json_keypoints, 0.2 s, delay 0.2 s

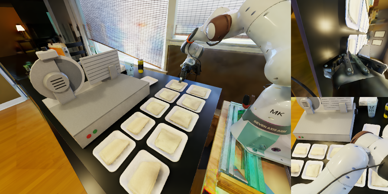R 455 -335 21, 0 80 -60, 0 60 80, 9. Camera 198 494 473, 50 -63 -59, -80 -60 -4
{"arm": {"points": [455.5, -431.4, 92.4, 455.4, -343.9, 8.9, 455.5, -326.6, 32.1]}}

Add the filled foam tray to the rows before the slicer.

{"arm": {"points": [456.0, -445.5, 106.8, 455.9, -360.5, 20.1, 456.1, -338.5, 49.3]}}
